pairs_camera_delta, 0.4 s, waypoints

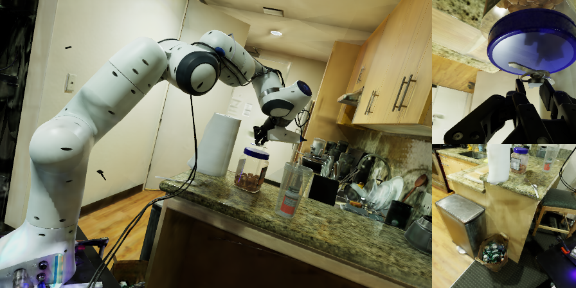R 192 -10 1226, -33 52 79, -94 -13 -31, 25. Camera 341, 26 -95 -15

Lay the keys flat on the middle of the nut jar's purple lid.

position x=-1 y=+2 z=+1 rotation rx=+0.2 ry=-0.1 rz=+0.1 grip=-25
